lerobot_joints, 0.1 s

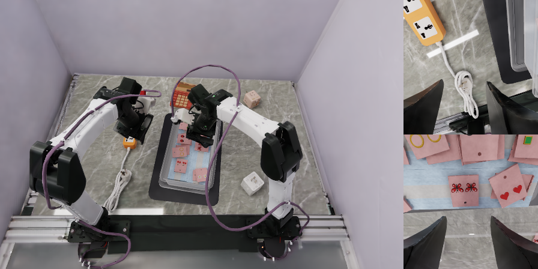R joints 37 111 95 -62 -9 -41, 313 -60 121, 8 25 -97, 98 -18 3, 57. L joints -19 92 79 -60 4 7, 297 196 152, 24 -16 -96, -45 -89 4, 57. Camera -185 21 933, 53 -7 -84, -4 -100 7
{"right_j1.pos": 37.2, "right_j2.pos": 111.3, "right_j3.pos": 95.4, "right_j4.pos": -62.2, "right_j5.pos": -9.2, "right_j6.pos": -41.3, "right_grip.pos": 68, "left_j1.pos": -19.2, "left_j2.pos": 92.1, "left_j3.pos": 78.7, "left_j4.pos": -60.4, "left_j5.pos": 3.7, "left_j6.pos": 7.2, "left_grip.pos": 68}

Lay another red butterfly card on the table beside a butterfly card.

{"right_j1.pos": 37.9, "right_j2.pos": 111.6, "right_j3.pos": 90.5, "right_j4.pos": -57.5, "right_j5.pos": -10.5, "right_j6.pos": -42.5, "right_grip.pos": 67, "left_j1.pos": -19.2, "left_j2.pos": 91.8, "left_j3.pos": 79.1, "left_j4.pos": -62.1, "left_j5.pos": 1.0, "left_j6.pos": 5.8, "left_grip.pos": 67}
